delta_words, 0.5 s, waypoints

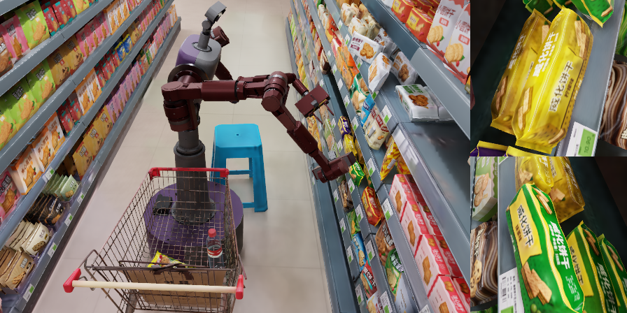R 451 1013 1455, 44 34 83, 78 -60 -17, 63. L 460 1017 1834, 53 40 -75, -77 59 -24, 62. Base. Head -8 34. Camera 921, 0 56 83, 100 0 0

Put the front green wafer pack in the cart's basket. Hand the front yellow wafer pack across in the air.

R right 8 down 17 near 5 tipaway 3 cw 1 tipleft 4 open 15 L right 9 down 17 near 4 tipnear 2 cw 3 tipleft 3 open 14 B500500500 E500500
